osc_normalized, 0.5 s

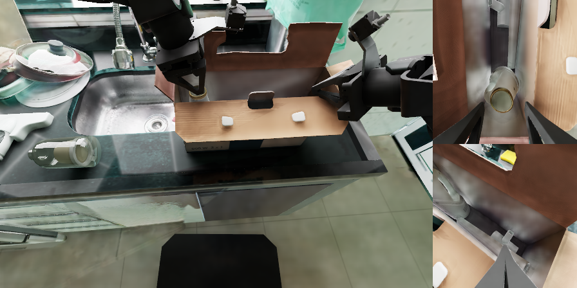R 494 -173 218, 59 48 -65, 65 -76 2, 0. L 504 60 231, 3 -28 -96, -100 -8 -1, 48. Base. Camera 217 25 491, 49 0 -87, 1 -100 1

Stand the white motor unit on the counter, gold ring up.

[0.000, 0.000, 0.000, 0.000, 0.000, 0.000, 1.00, -0.010, 0.002, -0.148, -0.011, -0.007, -0.028, 0.04, 0.000, 0.000, 0.000]
